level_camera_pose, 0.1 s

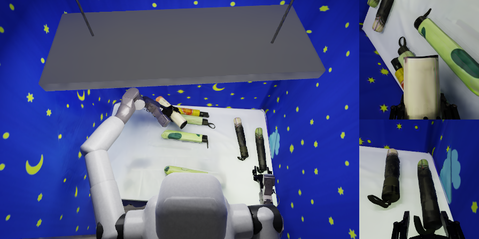R 429 1080 280, 17 34 93, 98 -14 -13, 55. L -32 1011 566, 67 74 4, -61 58 -53, 56. Camera 1142, -1 88 47, 100 1 0
R607770320517534593598486487055 L492753392567574504439558447056

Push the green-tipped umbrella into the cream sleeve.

R610771317517537591598486488056 L492753392567574504439558447041
